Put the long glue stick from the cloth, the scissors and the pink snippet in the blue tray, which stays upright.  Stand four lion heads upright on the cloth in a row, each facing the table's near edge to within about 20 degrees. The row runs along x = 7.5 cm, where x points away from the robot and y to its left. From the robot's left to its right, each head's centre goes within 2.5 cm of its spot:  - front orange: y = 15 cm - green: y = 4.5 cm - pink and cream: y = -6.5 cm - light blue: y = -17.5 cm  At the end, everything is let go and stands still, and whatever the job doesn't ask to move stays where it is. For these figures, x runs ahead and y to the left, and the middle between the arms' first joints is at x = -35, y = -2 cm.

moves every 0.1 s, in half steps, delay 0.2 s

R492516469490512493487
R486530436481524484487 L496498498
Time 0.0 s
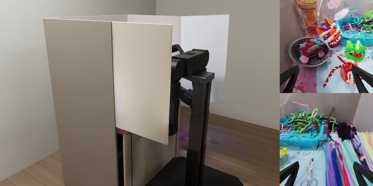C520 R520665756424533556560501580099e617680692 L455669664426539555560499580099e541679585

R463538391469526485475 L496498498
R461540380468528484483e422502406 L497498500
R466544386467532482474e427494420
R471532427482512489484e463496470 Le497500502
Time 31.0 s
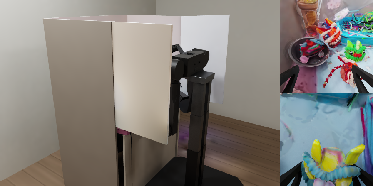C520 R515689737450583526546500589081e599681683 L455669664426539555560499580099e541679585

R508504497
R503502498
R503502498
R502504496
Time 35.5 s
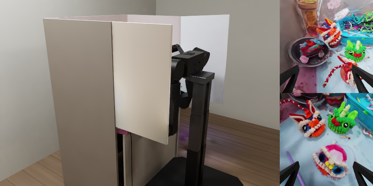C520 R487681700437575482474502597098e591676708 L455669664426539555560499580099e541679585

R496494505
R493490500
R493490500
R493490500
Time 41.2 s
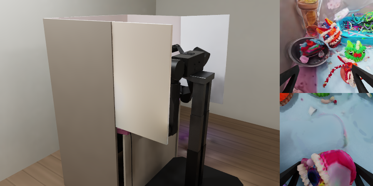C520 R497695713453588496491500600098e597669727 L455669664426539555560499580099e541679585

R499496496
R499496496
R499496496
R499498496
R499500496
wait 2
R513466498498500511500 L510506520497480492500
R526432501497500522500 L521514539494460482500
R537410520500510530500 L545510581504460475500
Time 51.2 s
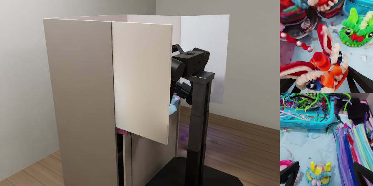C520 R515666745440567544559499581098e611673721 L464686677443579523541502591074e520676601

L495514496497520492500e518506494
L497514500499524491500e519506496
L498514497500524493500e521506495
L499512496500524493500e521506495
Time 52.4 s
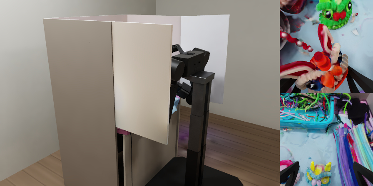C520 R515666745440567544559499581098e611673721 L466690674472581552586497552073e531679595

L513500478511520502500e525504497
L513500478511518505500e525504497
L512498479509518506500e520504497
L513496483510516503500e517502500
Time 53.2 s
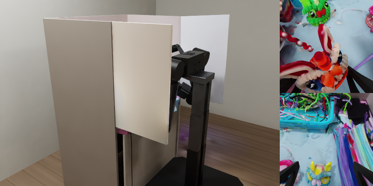C520 R515666745440567544559499581098e611673721 L470687666481572567597501526073e537680593

L504504499e505500504
L504502502
L502500503
L502500503
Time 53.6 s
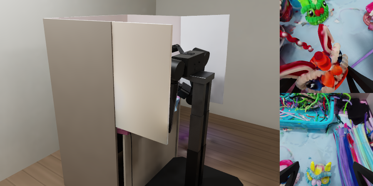C520 R515666745440567544559499581098e611673721 L471687665482571568597501525073e538680593

L504500505
L502502503
hold
hold
L500514500494502499500
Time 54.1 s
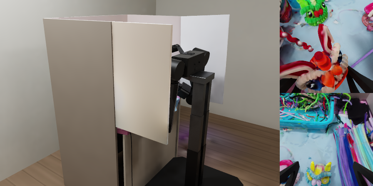C520 R515666745440567544559499581098e611673721 L471687666482570569597501525073e539680593

L500522500492502499500
L498528501490500497500
L498528501492500496500e484496482
L501524504493502498500e483496477
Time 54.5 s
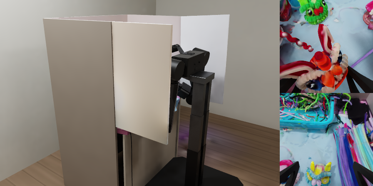C520 R515666745440567544559499581098e611673721 L471689665482572567597501525073e538680593

L503520498492504499500
L499524488490500497500
L500526493492502499500
L500528493489502498500
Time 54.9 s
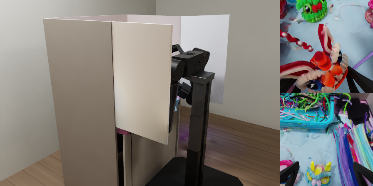C520 R515666745440567544559499581098e611673721 L472691667483573566597500525073e537680592

L500522493492502499528
L498514494494502499528e489496481
L498512494494500499518e489496481
L499512491494502502500
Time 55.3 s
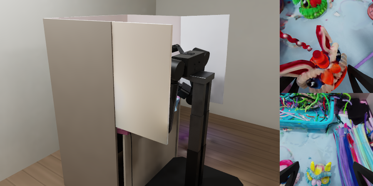C520 R515666745440567544559499581098e611673721 L472693667484575564597499525097e537680592

L501512492
L501510492
L498508494
L499506498
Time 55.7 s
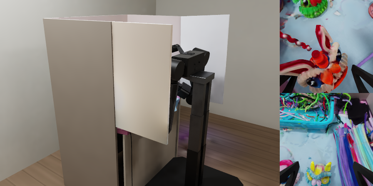C520 R515666745440567544559499581098e611673721 L472694666484576563597500525099e536680590

L499504498
hold
hold
hold
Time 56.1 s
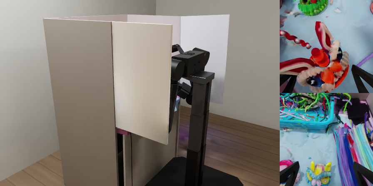C520 R515666745440567544559499581098e611673721 L471695666484576562597500524099e536679590

hold
L492468486496490498500
L484436475493478498500
L469390508514468509500
L457370536530462518500e500504547
L460384581530464518500e493504575
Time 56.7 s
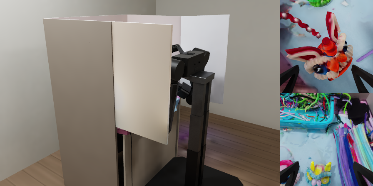C520 R515666745440567544559499581098e611673721 L469690661479581555593499537099e536680592

L465410595520470517500
L480442626520478510500
L488466635518482507500
L486494627511484502500e478488578
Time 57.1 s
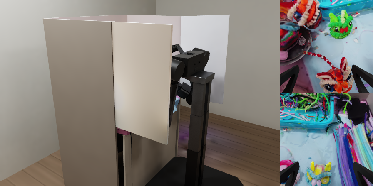C520 R515666745440567544559499581098e611673721 L460675675455570556580503560099e535680605

L486514617508484497500e469484560
L488524593489482488500
L488528571480472473500
L496516572488476474500e462468580
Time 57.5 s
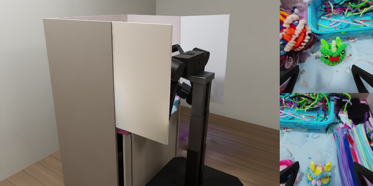C520 R515666745440567544559499581098e611673721 L455678693447570547568503573099e532677621

L499514563492482479500e453470554
L498514531492494489500
L495506511
L495492504
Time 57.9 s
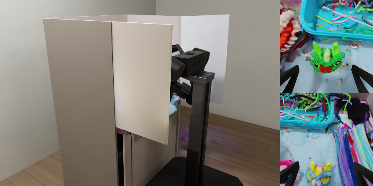C520 R515666745440567544559499581098e611673721 L455682704452581534558500582099e527673632

L495490504
L495490504
L495490504
L495490504
L496492505
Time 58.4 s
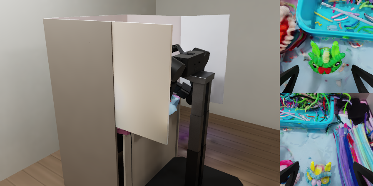C520 R515666745440567544559499581098e611673721 L455682704453581534558500582099e526673632

L500496503
hold
hold
hold
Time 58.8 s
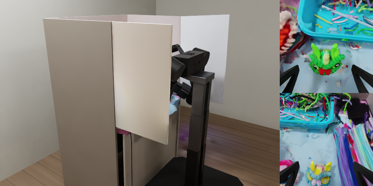C520 R515666745440567544559499581098e611673721 L455681704452581534558500582099e526672633

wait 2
L495520506
L491538511499498498500
L496536508e471496484
L498532507e463496477
L493524508494506502500
L494530505
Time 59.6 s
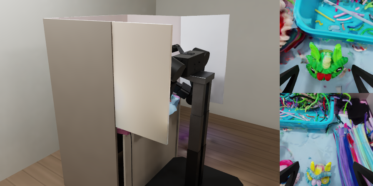C520 R515666745440567544559499581098e611673721 L454687706453582533556499583099e524672632

L495526506
L498520504e470494482
L497516502e463492480
L492514499495502504500
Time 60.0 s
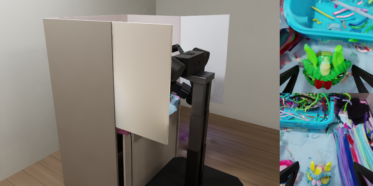C520 R515666745440567544559499581098e611673721 L453692707455583533555497583099e520671630

L497518502
L499518506
L502514506e476492490
L502506506499502498495e476492490
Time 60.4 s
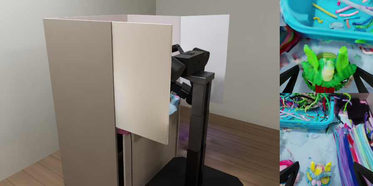C520 R515666745440567544559499581098e611673721 L451694706453583531556500583099e516671628

L496500501495504504495
L497500500498502501491
L500502500498502501491
L500502497500500500491
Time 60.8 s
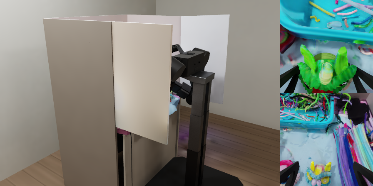C520 R515666745440567544559499581098e611673721 L452695707454583532556499583092e514670627

L499502496500500500491
L500502497500500500495
L500502497500500500495
L502502499500500500495
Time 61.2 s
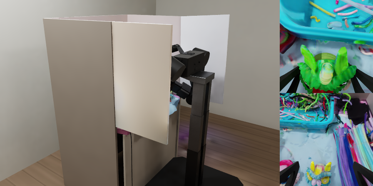C520 R515666745440567544559499581098e611673721 L451695707454583532556499583087e514670627

L502502499500500500505
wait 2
L515488489
L527476480
L549464482
L565460487e521516475
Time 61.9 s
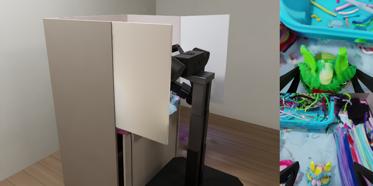C520 R515666745440567544559499581098e611673721 L453693705455584531556500583087e515671626

L552466499e506508481
L552474499504506505500
L565488490
L584496486
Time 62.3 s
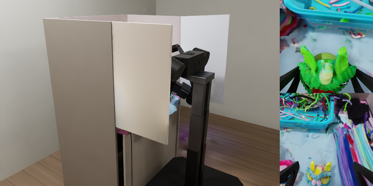C520 R515666745440567544559499581098e611673721 L462689703454583531556500583087e519673621

L559498496
L549488489506502501500e515510477
L551482478e515510467
L555484470504506502500
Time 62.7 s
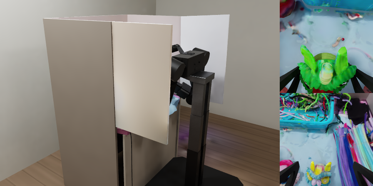C520 R515666745440567544559499581098e611673721 L473690699454584529555501583087e524676616

L543498464
L530502476
L521502487
L519508486
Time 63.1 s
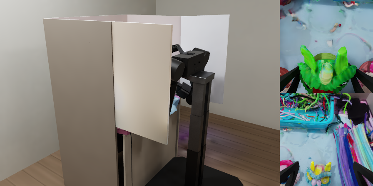C520 R515666745440567544559499581098e611673721 L481690693455584531557500582087e527678611

L517510485
L513504491
L509504496e498500487
L506506498e495500489
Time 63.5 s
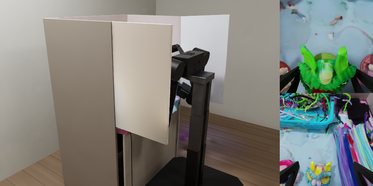C520 R515666745440567544559499581098e611673721 L483693691455584531557500582087e529679608

L504510499
L503512500
L508510501502500499514
L509510499500500497514
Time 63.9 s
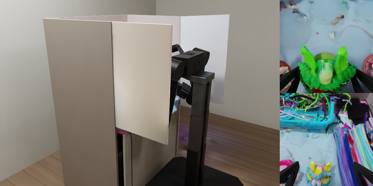C520 R515666745440567544559499581098e611673721 L483693691453583532557500582087e529679607

L509510499498500497510
L507508500
L506508501
L506508501
